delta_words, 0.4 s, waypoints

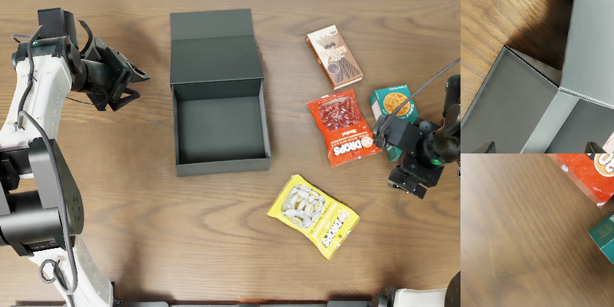R 340 780 248, -12 99 8, 49 -1 87, 89. L -167 772 408, 58 76 28, 56 -63 54, 41. Camera 903, 1 95 33, 100 -2 0

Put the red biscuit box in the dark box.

R right 122 up 5 away 58 tipaway 1 ccw 8 tipright 5 open 1 L right 1 down 39 away 47 tipaway 2 ccw 13 tipright 23 open 8
